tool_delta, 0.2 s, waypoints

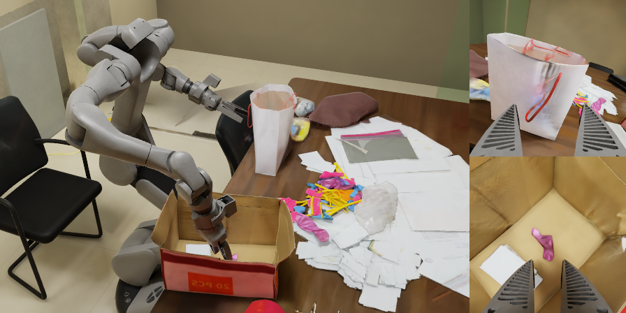R -39 1166 1156, 20 96 17, 65 0 -76, 53. L 34 1050 1825, 88 36 -31, -20 -30 -93, 119. Camera 1265, 0 56 83, 100 0 0

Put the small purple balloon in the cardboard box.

R498500508500500500501
